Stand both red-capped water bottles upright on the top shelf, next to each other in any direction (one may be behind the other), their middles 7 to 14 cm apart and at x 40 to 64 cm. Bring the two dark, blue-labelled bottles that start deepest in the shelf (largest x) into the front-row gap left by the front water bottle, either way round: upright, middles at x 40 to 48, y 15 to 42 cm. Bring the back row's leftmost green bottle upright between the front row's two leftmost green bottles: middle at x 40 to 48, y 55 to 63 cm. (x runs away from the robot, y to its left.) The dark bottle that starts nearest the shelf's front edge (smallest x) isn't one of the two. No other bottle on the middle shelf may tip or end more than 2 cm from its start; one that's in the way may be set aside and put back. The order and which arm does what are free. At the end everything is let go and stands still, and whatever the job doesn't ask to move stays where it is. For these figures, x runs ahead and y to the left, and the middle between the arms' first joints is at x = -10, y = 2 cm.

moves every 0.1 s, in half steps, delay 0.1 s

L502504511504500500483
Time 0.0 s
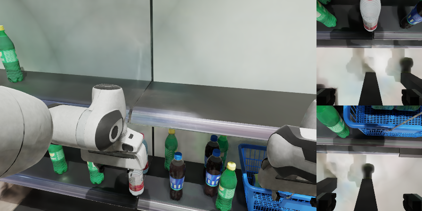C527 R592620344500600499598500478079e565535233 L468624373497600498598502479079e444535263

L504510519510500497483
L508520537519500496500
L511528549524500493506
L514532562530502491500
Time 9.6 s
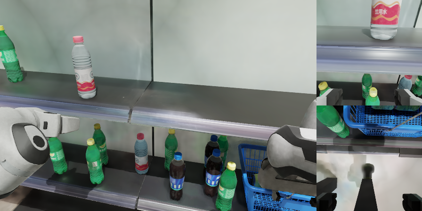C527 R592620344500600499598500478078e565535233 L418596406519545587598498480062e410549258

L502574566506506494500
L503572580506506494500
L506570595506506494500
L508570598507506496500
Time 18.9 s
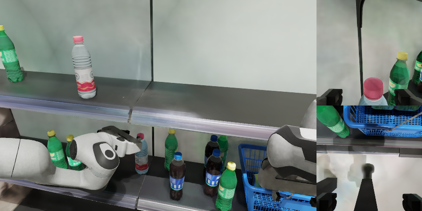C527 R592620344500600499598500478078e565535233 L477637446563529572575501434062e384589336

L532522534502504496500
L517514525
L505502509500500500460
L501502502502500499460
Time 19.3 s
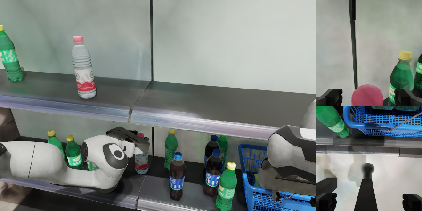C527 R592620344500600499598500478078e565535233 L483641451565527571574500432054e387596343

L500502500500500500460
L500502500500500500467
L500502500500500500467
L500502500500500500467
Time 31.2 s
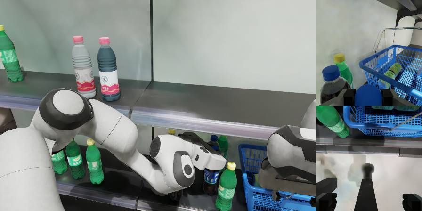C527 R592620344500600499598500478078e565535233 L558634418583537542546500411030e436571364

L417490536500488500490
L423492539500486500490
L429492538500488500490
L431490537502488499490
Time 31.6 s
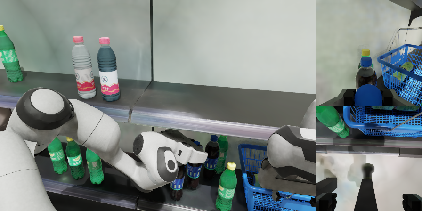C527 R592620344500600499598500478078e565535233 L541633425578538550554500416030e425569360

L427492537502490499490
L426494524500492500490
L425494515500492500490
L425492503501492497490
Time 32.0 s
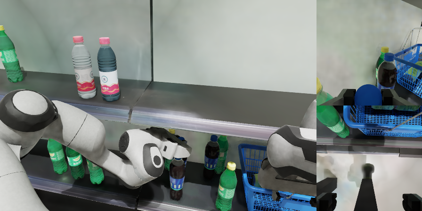C527 R592620344500600499598500478078e565535233 L525633432574538556561500421030e416569355

L425492496502494499490e438506463
L413492487502496499490
L401494483500496500490
L382490482500496500490
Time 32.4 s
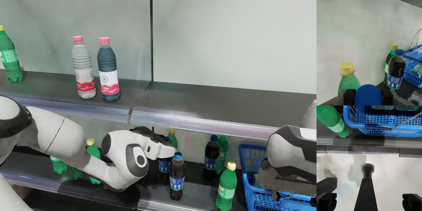C527 R592620344500600499598500478078e565535233 L508633432571537560565500424030e403570346

L378486483500496500490
L381486485501496497490
L389490485
L420506487502500499490
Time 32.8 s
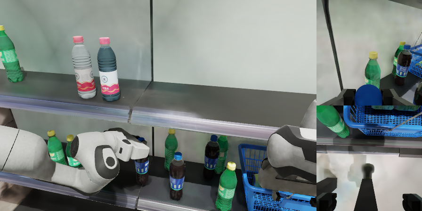C527 R592620344500600499598500478078e565535233 L482631429568538563568500427030e387573328

L441520491
L478528495
L497524499
L504510502
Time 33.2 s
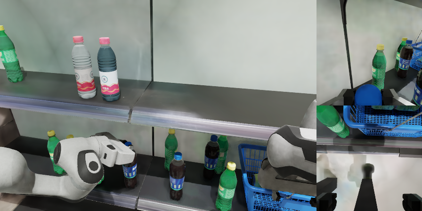C527 R592620344500600499598500478078e565535233 L472636427568537563568500427030e379579318

hold
hold
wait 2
R496506509505498501484 L498500501500500500517
R494510517513498502484 L500500500500500500517
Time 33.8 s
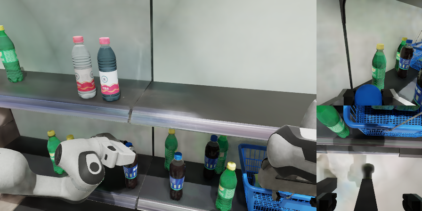C527 R592620345500600500598500479073e566535233 L472637427568537563568500427030e379581319

R487524536525494503494 L500500500500500500516
R480532549534492505509
R475536559540494509500 L489498490498500501515
R474538562540494509500 L479494480499500503515
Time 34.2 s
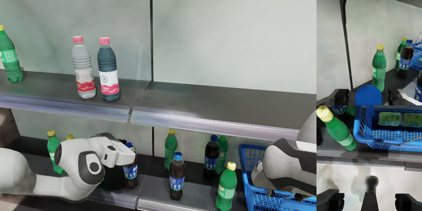C527 R589625353497598519598506483060e568535234 L472636427568537563568500427049e379580318

R473532563540494509500 L458486469500498504510
R472532561538496510500 L446482465501498506500
R470524562535500507500 L435484469501496506500
R470522562534502505500 L428486478500496504500
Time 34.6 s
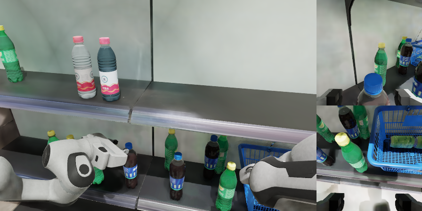C527 R583631366491588546598516489060e577532244 L463634422566539565569503428062e377578307

R469514561527502502500 L419492486500496504500
R475512555522502501500 L415494490499496503500
R479504559518504499500 L410498494499494503500
R480504563519506496500 L411500495499494503500
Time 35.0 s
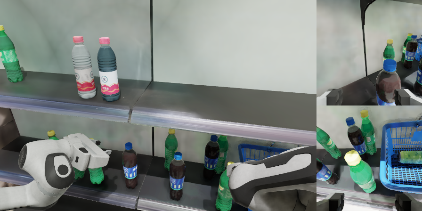C527 R577633378490578562598519491060e585530263 L445633419561541568573505431062e375580291

R476504573521508488500 L411500495499494503500
R471502580523510484500 L409500496499496503500
R473502579521512480500 L408500495499496503500
R477504574518512480500 L409500496499494503500
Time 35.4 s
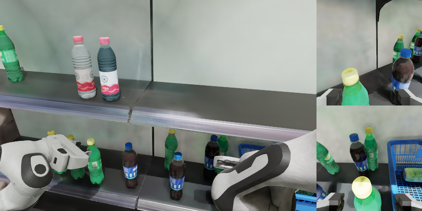C527 R572633392500568573598512488060e577531282 L426633419557543570576506435062e375584279

R481502570515512482500 L422500495
R476502566514510485500 L435500497498498501500
R474502569512510486500 L450500498500498500500
R471504576512510486500 L458500497
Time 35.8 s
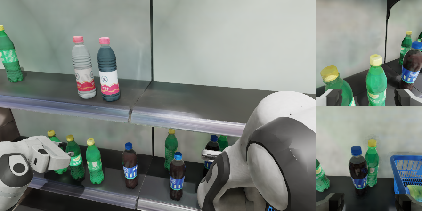C527 R567634406514559580598501481060e550538295 L410634418553545572578507438062e376587271

R471508583514510489500 L485498498
R473508584517510490500 L496498500
R489508572514510492500e421576536 L503498501
R494506560513508495500e438568528
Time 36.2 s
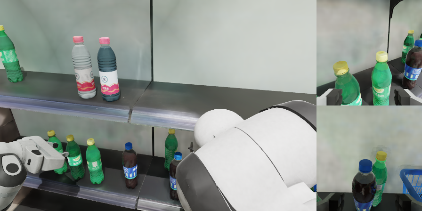C527 R561635423524549584597496475060e532550304 L406634417553545572578507438062e376588270

R497500530506504499500
R501498509
R503498498
hold
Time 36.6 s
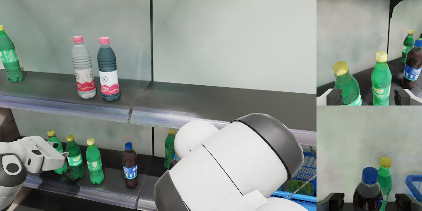C527 R561636428527545585596496472060e525558307 L406634417553545572578507438062e376588270

hold
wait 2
R505502525506506499500
R511504549513512499500
R517510567513516499500
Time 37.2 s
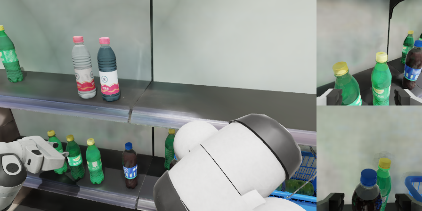C527 R562636431529543586595496469060e524560309 L406634417553545572578507438062e376589270

R518512564513516502500
R515500545508510502500
R509498527505506501500
R504500507501504502460
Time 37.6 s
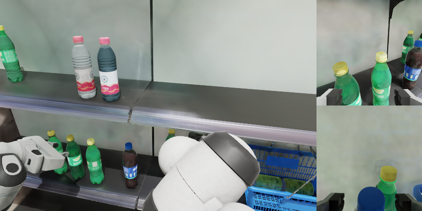C527 R565637442537537586592500461060e519573315 L406634417553545572578507438062e376589270

R501500502500502500460
R498498501500500500460
R500496500500500500472
R500496500500500500472
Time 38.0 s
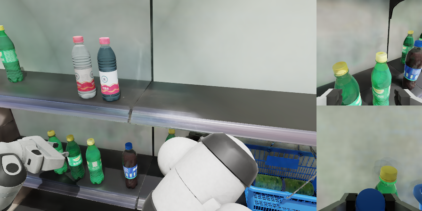C527 R565638442537537585592500460029e519574315 L406634417553545572578507438062e376589270

R500496500500500500472
hold
hold
hold
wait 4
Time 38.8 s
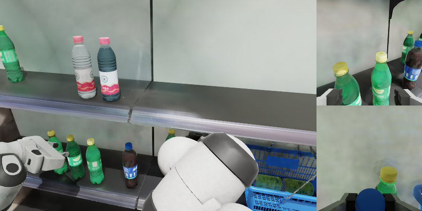C527 R565637442537537585592500460029e519573315 L406634417553545572578507438062e376589270

hold
R497490499
R493478497502496499490
R477478488500494500490
R465486481500492500490
R428496473500488500490
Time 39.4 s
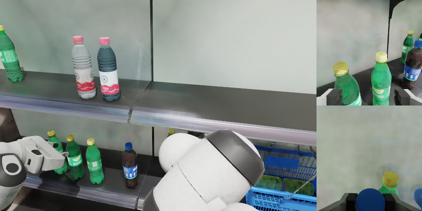C527 R563634441535536586593500463029e519570312 L406634417553545572578507438062e376589270

R400496469500484500490
R381494473500482500490
R381490480500484500490
R390490491500486500490e464514456
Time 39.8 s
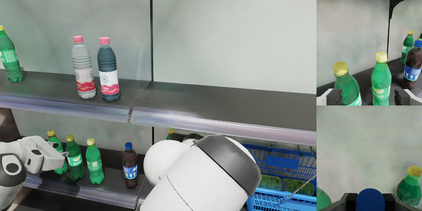C527 R541633435524537590597500474029e514568304 L406634417553545572578507438062e376589270

R391490498500486500490
R389490490500486500490
R385490480500484500490
R390494461502486499490
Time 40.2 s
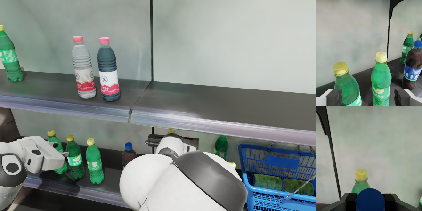C527 R517631433513537592599500486029e507570295 L406634417553545572578507438062e376589270

R398498451502486499490
R426512454500490500490
R444518461500494500490
R472524480e479528477
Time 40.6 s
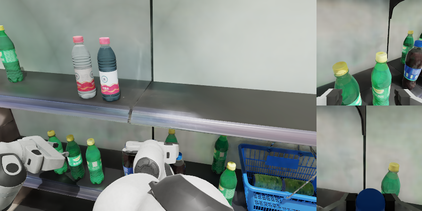C527 R497631423504537593600500495029e502572284 L406634417553545572578507438062e376589270

R480528486
R491528496
R497524502
R499512503
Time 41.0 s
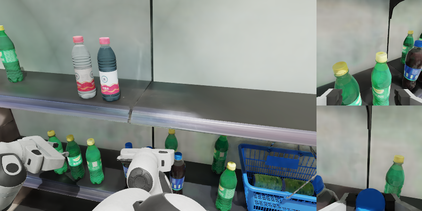C527 R493637420504537593600499496029e499577281 L406634417553545572578507438062e376589270

R499504503
hold
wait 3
R499502503501500502518
R499502503501500502518
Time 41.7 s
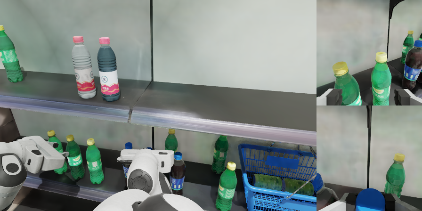C527 R493638420504537593600500496029e499578281 L406634417553545572578507438062e376589270

R501502502500500500517
R502506499
R499506498
R499504498
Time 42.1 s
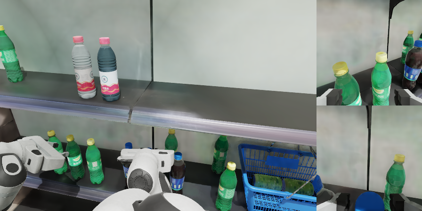C527 R493637420504537593600500496046e499578282 L406634417553545572578507438062e376589270

hold
hold
hold
R500496477497496502516
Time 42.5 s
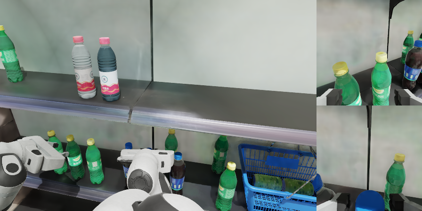C527 R493638420504537593600500495046e500577282 L406634417553545572578507438062e376589270

R501492455493492504516
R503490419487486505511
R505492404487486505500
R503498412489488504500
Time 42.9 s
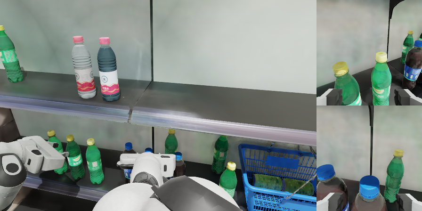C527 R493636409497542591600503502062e505566279 L406634417553545572578507438062e376589270

R500502430493490504500
R499502468497494502500
R502498492e501496495
R500498504e494506494
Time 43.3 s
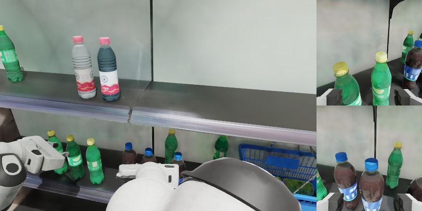C527 R493637397491546588600505507062e512556275 L406634417553545572578507438062e376589270

hold
hold
hold
hold
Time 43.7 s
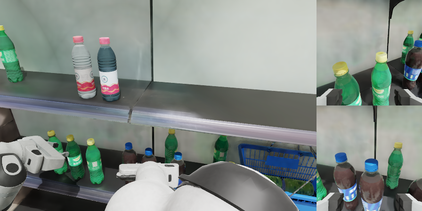C527 R493637398491546588600505507062e511557274 L406634417553545572578507438062e376589270

hold
hold
hold
hold
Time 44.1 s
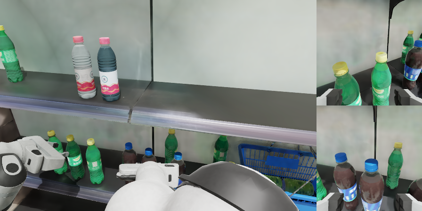C527 R493637398491546588600505507062e511557274 L406634417553545572578507438062e376589270

hold
hold
hold
hold
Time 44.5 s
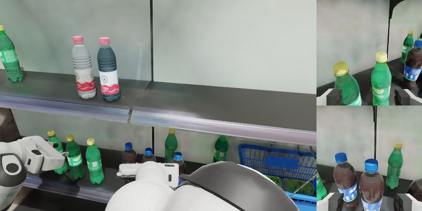C527 R493637398491546588600505507062e511557274 L406634417553545572578507438062e376589270

hold
hold
hold
hold
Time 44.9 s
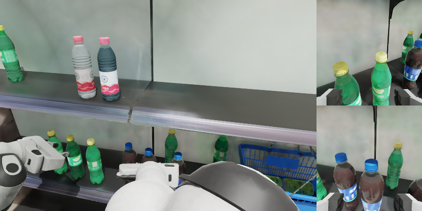C527 R493636398491546588600505507062e511557274 L406634417553545572578507438062e376589270

done
